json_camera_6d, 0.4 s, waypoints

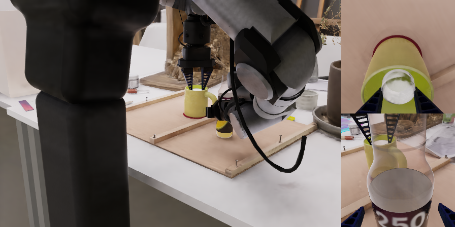R 161 -14 1168, -16 -13 98, 99 -4 16, 85. L 89 -81 1340, 0 94 33, 97 -8 23, 38. Camera 466, 1 -94 -33
{"right": {"position": [0.161, -0.014, 1.168], "rotation": [-0.023, -0.990, -0.137, 0.987, -0.044, 0.157], "gripper": 0.085}, "left": {"position": [0.089, -0.081, 1.340], "rotation": [-0.240, -0.318, 0.917, 0.971, -0.082, 0.225], "gripper": 0.038}}

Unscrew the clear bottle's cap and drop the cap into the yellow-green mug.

{"right": {"position": [0.161, -0.014, 1.168], "rotation": [-0.024, -0.990, -0.137, 0.987, -0.046, 0.154], "gripper": 0.086}, "left": {"position": [0.088, -0.080, 1.341], "rotation": [-0.243, -0.322, 0.915, 0.970, -0.082, 0.229], "gripper": 0.053}}
